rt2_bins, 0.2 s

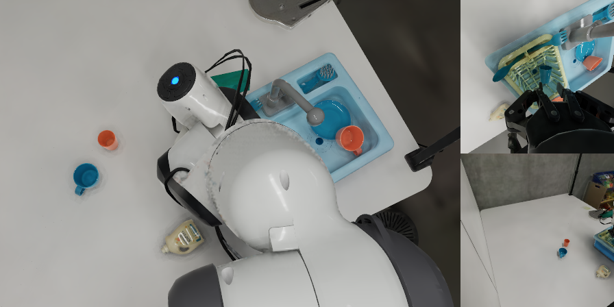R 487 -193 132, -22 -28 -93, -37 -86 35, 42. Camera 284 -49 1097, 22 -11 -97, -45 -89 0

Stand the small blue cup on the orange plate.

0 127 126 119 128 129 129 121
